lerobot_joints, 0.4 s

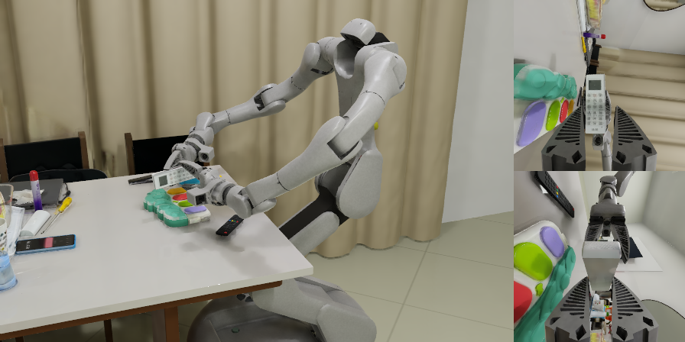R joints -66 -46 -21 -64 -60 59 -18, 600 -149 137, 57 81 -13, 11 8 99, 51. L joints 22 41 107 -74 -153 26 -39, 560 -105 151, 35 -94 -1, 10 2 99, 74. Camera 969 1680 827, -33 -88 -34, -94 35 0
{"right_j1.pos": -66.5, "right_j2.pos": -45.9, "right_j3.pos": -20.8, "right_j4.pos": -64.0, "right_j5.pos": -60.0, "right_j6.pos": 58.7, "right_j7.pos": -17.8, "right_grip.pos": 43, "left_j1.pos": 21.8, "left_j2.pos": 40.7, "left_j3.pos": 106.6, "left_j4.pos": -74.0, "left_j5.pos": -152.8, "left_j6.pos": 25.7, "left_j7.pos": -39.1, "left_grip.pos": 61}

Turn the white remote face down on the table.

{"right_j1.pos": -63.2, "right_j2.pos": -52.7, "right_j3.pos": -20.8, "right_j4.pos": -66.6, "right_j5.pos": -69.3, "right_j6.pos": 57.2, "right_j7.pos": -17.5, "right_grip.pos": 37, "left_j1.pos": 21.6, "left_j2.pos": 44.0, "left_j3.pos": 107.2, "left_j4.pos": -76.1, "left_j5.pos": -151.3, "left_j6.pos": 26.5, "left_j7.pos": -40.4, "left_grip.pos": 62}
